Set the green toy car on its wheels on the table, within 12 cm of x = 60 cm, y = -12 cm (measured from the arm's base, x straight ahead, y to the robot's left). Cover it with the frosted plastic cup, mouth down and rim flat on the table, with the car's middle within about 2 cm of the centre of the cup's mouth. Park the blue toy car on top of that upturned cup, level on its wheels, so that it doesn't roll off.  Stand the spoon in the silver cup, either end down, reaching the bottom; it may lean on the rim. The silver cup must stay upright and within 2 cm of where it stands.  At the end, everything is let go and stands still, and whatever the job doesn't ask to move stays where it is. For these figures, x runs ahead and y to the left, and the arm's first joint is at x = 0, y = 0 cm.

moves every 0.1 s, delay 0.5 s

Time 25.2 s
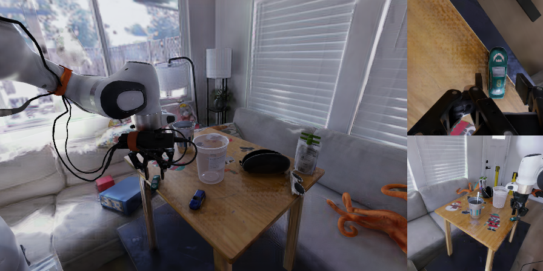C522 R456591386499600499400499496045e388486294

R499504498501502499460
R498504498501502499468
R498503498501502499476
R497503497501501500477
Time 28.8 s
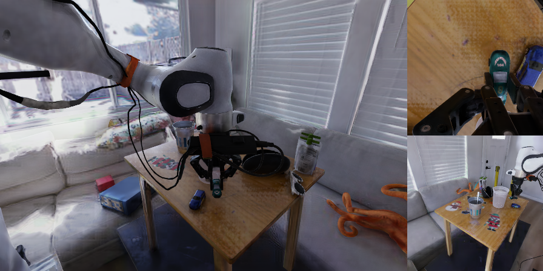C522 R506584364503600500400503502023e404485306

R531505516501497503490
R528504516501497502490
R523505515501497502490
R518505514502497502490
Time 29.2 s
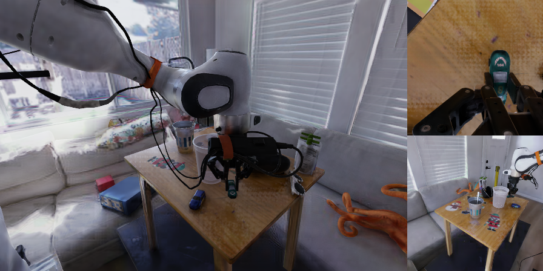C522 R516586365502600499400502503023e411486314

R515504513502497502490
R513503512503497501490
R512500511503497501490
R510501511503497501490
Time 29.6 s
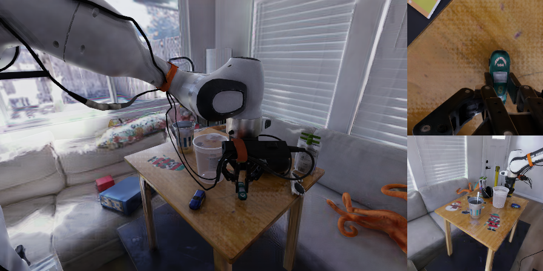C522 R523589367502600498400502503023e417488320

R508502511503497501490
R508502511503497501490
R507500511503497501490
R507498510503497500490
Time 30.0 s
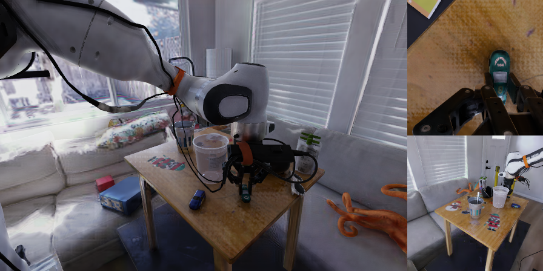C522 R526592368501600497400501503023e420490323

R506497510503497500490
R506497510502497501490
R505497508
R504497506
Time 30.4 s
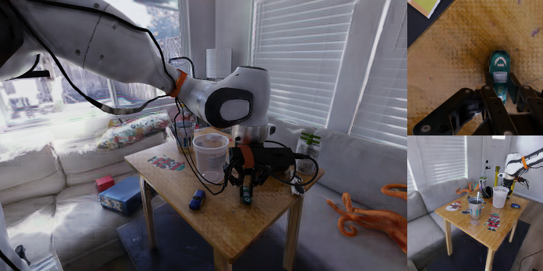C522 R526594368500600498400500502023e421490324

R502498503
hold
R497499499
R497499499
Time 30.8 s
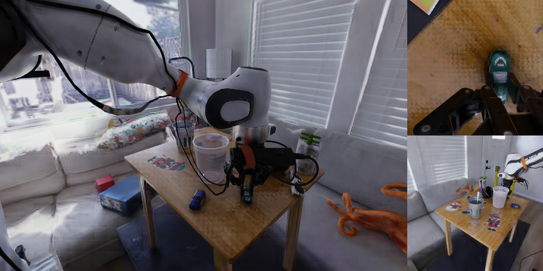C522 R527594370501600499400501501023e421491325

R497499499
R498499499
hold
hold
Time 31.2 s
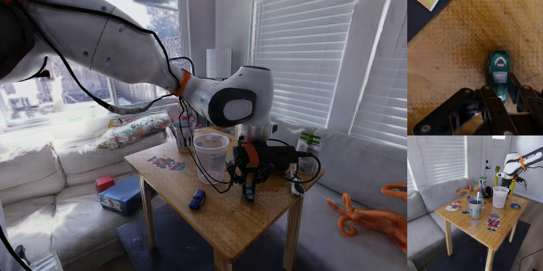C522 R529594371501600500400501500023e423491326

hold
hold
hold
hold
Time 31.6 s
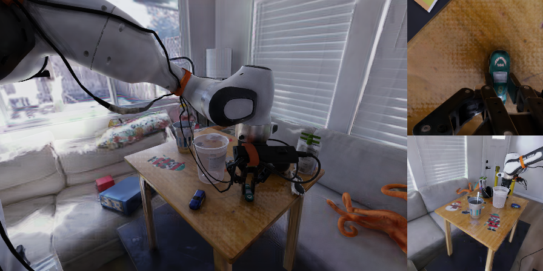C522 R528593371500600499400500500023e423491326

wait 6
R499499500501501499520
R499499500501501499520
R499499500501501499520
R499500500500500500512
R498502500
R498503500
R499503499
R500502499
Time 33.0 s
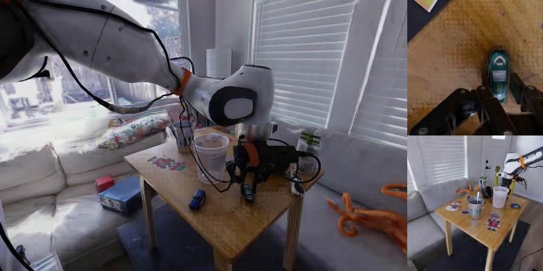C522 R528593371500600500400500500035e423491326

R500501500
R501500500
hold
hold
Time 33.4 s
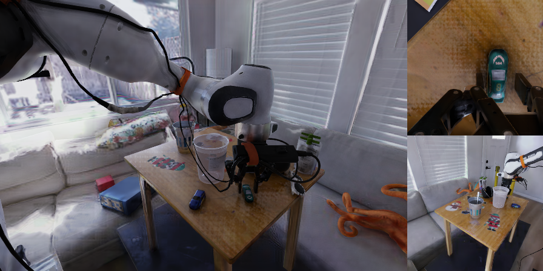C522 R528593371500600500400500500043e422491326

R499489499501500499500
R498478499
R489462496505500497500
R480449492508500496500
R463441490512499495500
R450437489515498493500
R438440494517497492494
R432443501518497491494
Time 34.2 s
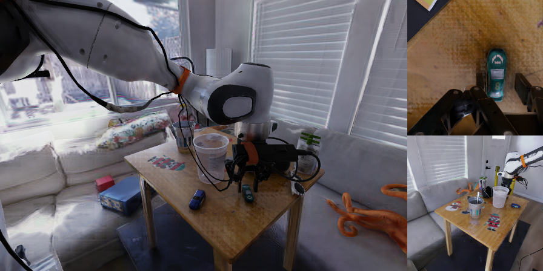C522 R528591371500600501400500500043e421490324

R437456510517497491494
R444468516516498492500
R451477520515498492500
R466488517511499495500
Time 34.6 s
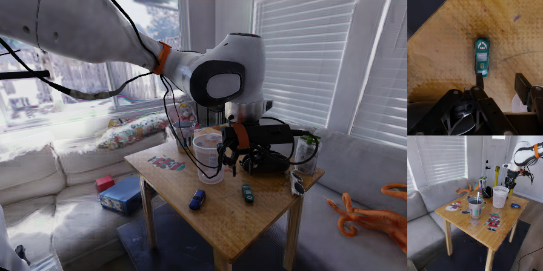C522 R521574370506599513400506500042e410487312

R469492522511499496500
R473494526511499496500
R475495529511500496500
R476495527510500496500
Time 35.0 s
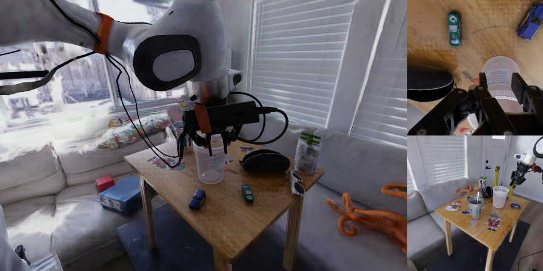C522 R504559372513595529401514498035e392486294

R483497519508500498500
R486498516507500498500
R490499515506500499500
R491499515505500499500
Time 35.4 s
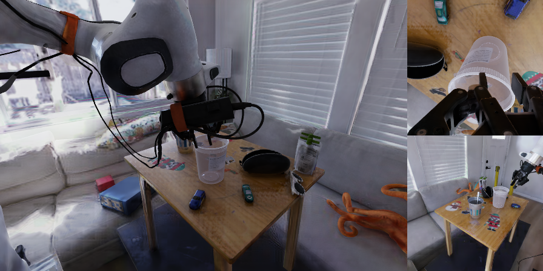C522 R495555378518591538402520498035e384489286

R492500515504500500500
R493499515504500500500
R494499514504500500500
R494499514504500500500
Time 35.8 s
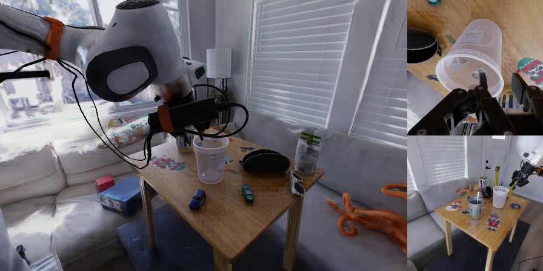C522 R490554383520587544403523499035e381490283

R494500513504500500500
R496500511503500500500
R498500508
R499499507
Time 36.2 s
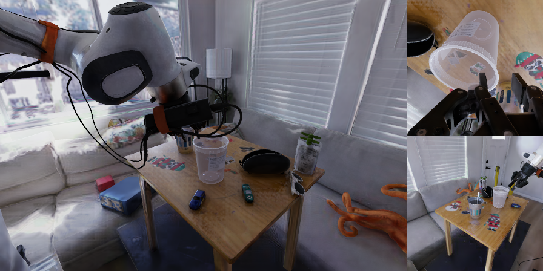C522 R487554386521586547403524499035e380491281

R500499506
R500499506
R500499506
R500500505
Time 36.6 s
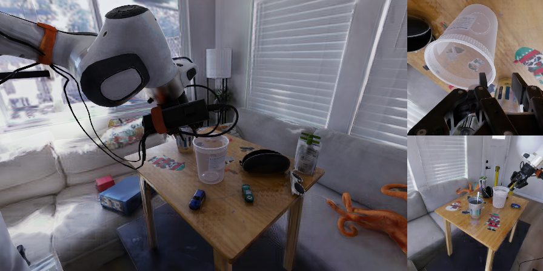C522 R486554388521585548403525499035e380491281

R500500503
hold
R502501500
R502501500
hold
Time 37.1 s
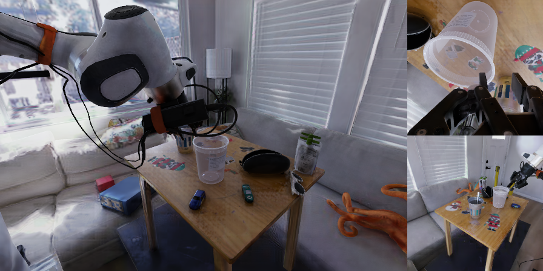C522 R486554389522584549403525500035e380491281

hold
hold
hold
R503509505
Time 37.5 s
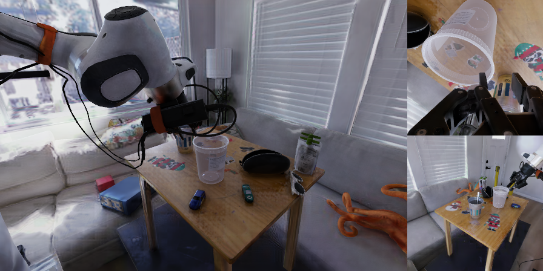C522 R485554389521584550403525500035e380491280

R506517510
R507525515
R509531518
R508527516
R507522513
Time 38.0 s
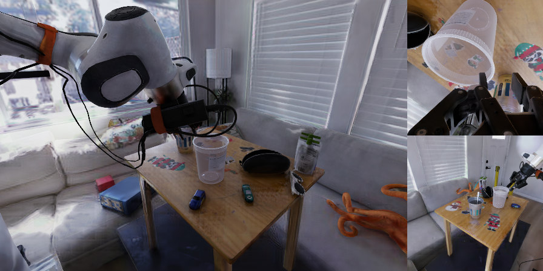C522 R486554389521584550403524500035e381491281

R506512507
R504505503
R503500500500498499464
R502498499501498499464
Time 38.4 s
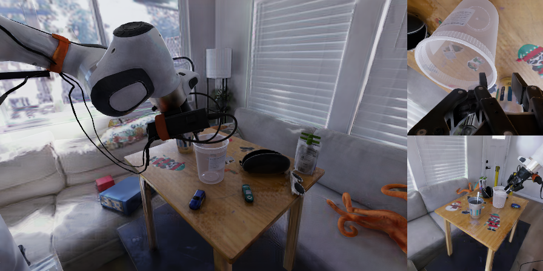C522 R487561393521584550403524501035e384489284

R501498500501498499468
R501498500500498499478
R500498500500498499488
R500498500500499499495
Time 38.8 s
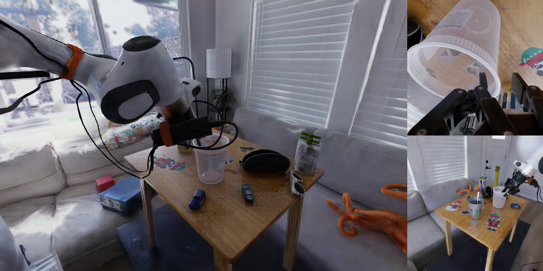C522 R488565396521584549403523502034e388488287

R500498500500499500495
R500499500500500500495
hold
hold
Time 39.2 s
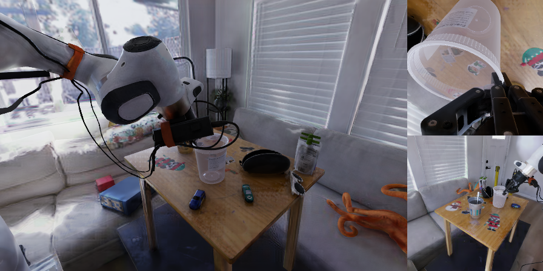C522 R488565396521584550403524501005e388488287

hold
hold
R499495500498499499495
R498492499495498498495
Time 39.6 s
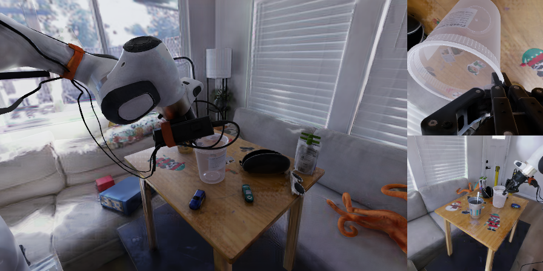C522 R489565396521584550403525500004e388488287

R496490498489495496495
R493490496483493494495
R491492493478492493495
R490494491476493492495
R488496490474493491495
R488497490474494491495
R488498490473494490495
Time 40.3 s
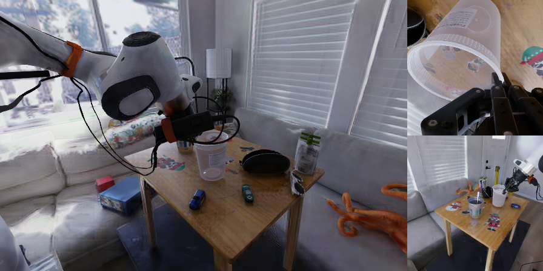C522 R488563397522585548404527495004e387488287

R488499490474494490495
R490501491473494489495
R491503492474494489495
R494505493473495489495
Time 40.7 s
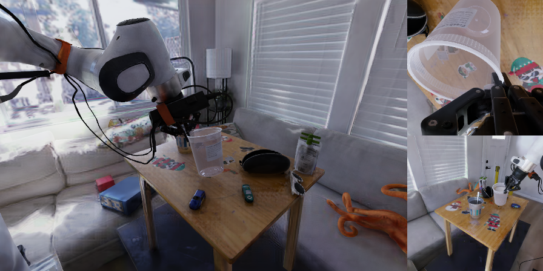C522 R483560396525591533408533478004e385488290

R495507495474495489495
R498509497474495489495
R500510499474494488495
R503512500474494488495
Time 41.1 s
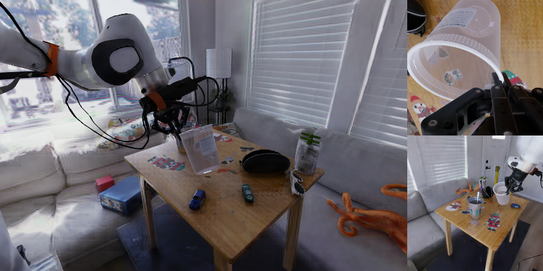C522 R477560395532594514416535460004e382487292

R505514502474494488495
R508516503475494488495
R510517505475494488495
R513517506475494487495
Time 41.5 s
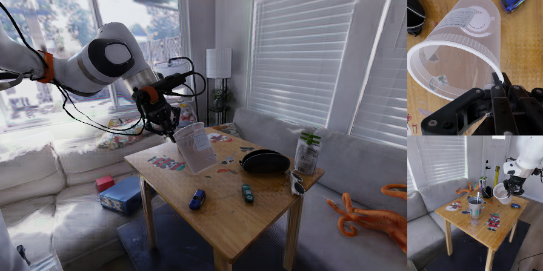C522 R473562395541591496424532443004e382487296

R514517507475494487495
R515518509476494487495
R516519510477494488495
R516519510482496489495
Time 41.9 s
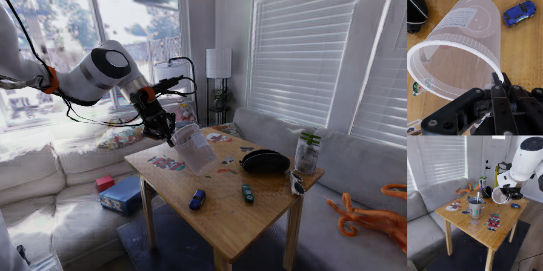C522 R471566396552583480435524428004e385485304

R515518509486498491495
R513514507491499492495
R511510505494500493495
R509506503497501494495
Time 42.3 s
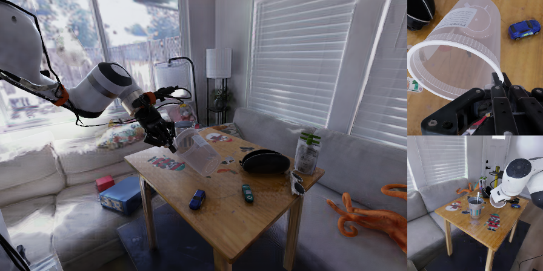C522 R473572398563571468445511417004e390485313

R508505501498502494495
R507503501499502495495
R506504500499502495495
R506505500500502495495
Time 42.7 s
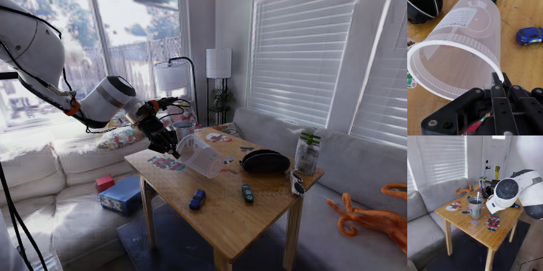C522 R475579400568562462450502413004e396486321

R506504500500503495495
R505504500500503495495
R505504500500502496495
R505503500500502496495
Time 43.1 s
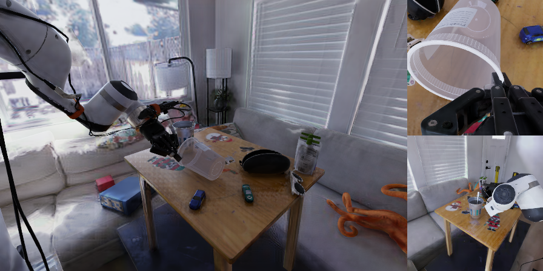C522 R476581401569561461451500413004e398486324

R505503500500502496495
R505503500500502496495
R504502500500502497495
R504501500
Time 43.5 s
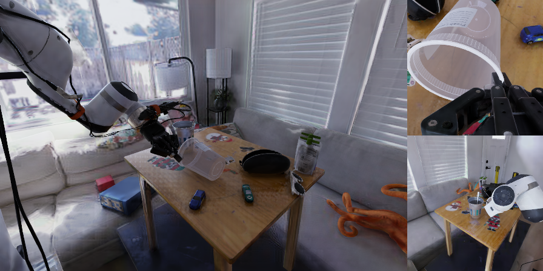C522 R476582401570560461451501413004e399486324

R502500500
hold
hold
hold
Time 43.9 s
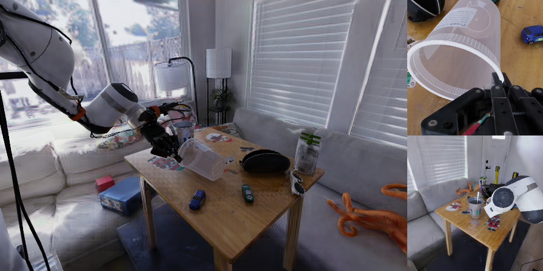C522 R476582401571559461450502413004e399486325

hold
R499499499500500500529
R499499499500500500529
R499499499500500500527
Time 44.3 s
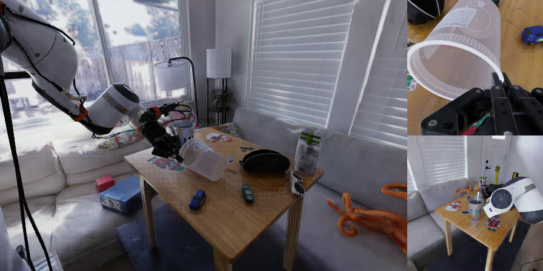C522 R477583401571558460449503414004e400487326

R499499499500500500518
R499499499500500500508
hold
hold
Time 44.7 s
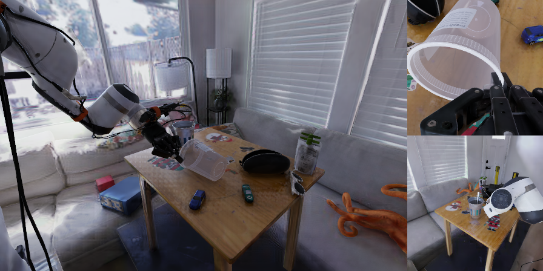C522 R477583401571558460449503414011e400487326

hold
hold
hold
hold
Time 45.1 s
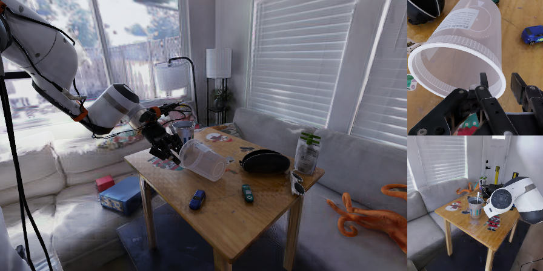C522 R477583401571558460449502414034e400487326

hold
R493493502
R486487505501500501500
R477478505504501505500
R471470503507501509500
R472464494510501514513
R476460486512501518513
R484460478515501521522
R492462474517500522513
R503468473518500523523
R509473473519499523514
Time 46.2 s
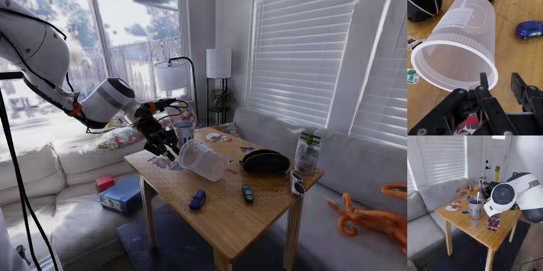C522 R471578402567563461447504415035e397486323

R519481478519499522522
R527487482520499522515
R537495489519499521519
R544499495519500521513
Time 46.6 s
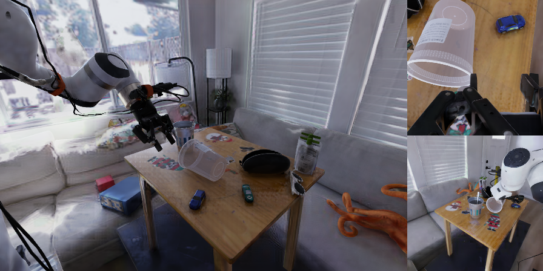C522 R466566396551579466442503419057e388485311

R539501501515499516505
R542506507514499515500
R546510512513499514500
R546512513512500513500
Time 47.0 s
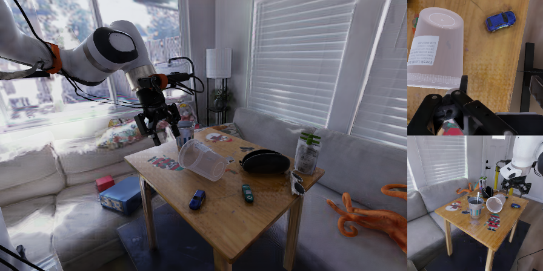C522 R471559388531593480439503421079e385485301

R551516514512500514500
R553519515513500515500
R552519515513500514500
R548521514512500513500
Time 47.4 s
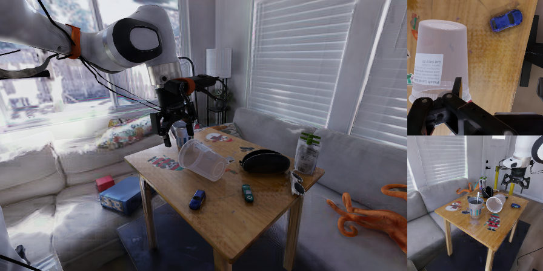C522 R480559384513599493436503423088e390485301

R542520512510500511500
R534518511509500510500
R528515509507499508500
R523510507506499506500
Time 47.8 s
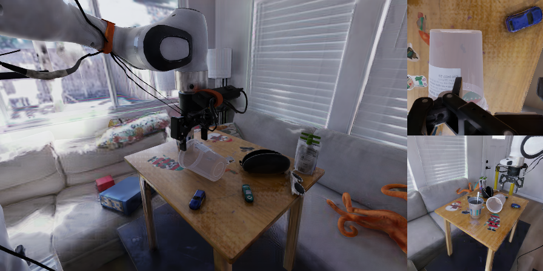C522 R490564386497600504434501425088e399485308

R520508505505499506500
R517507504505499505500
R515507502505499505500
R515507502505499505500
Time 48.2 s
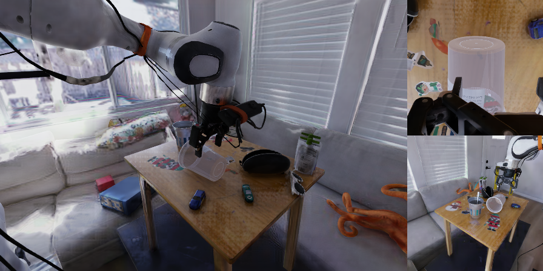C522 R500570389486598514432501426088e409486315

R515508501505499505500
R515507501505499504500
R514505501504499502500
R512503501503498501500
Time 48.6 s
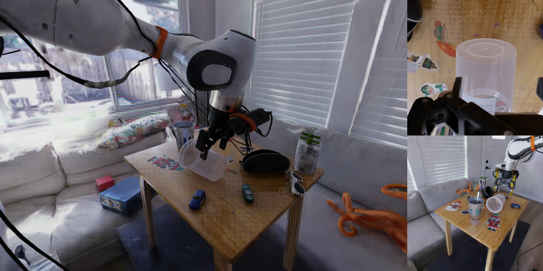C522 R503573391480596518432500427088e414487319

R510501500
R509499500
R509499500
R509500500
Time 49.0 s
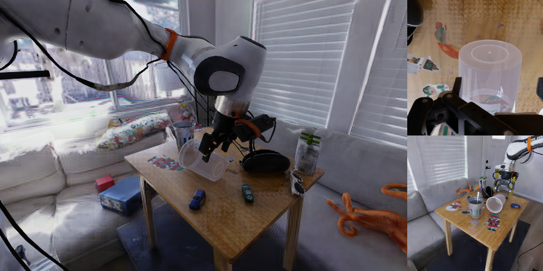C522 R504575391476595521431499427088e416488321

R508500499
R506501499
R503501500
hold
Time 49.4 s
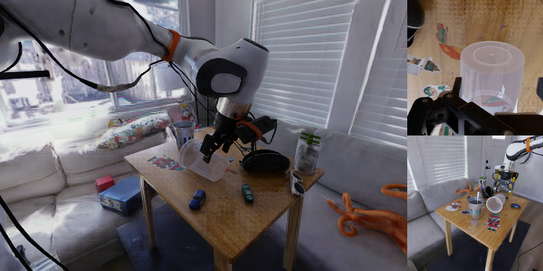C522 R505576391475594522432499427088e417489322

hold
hold
hold
hold
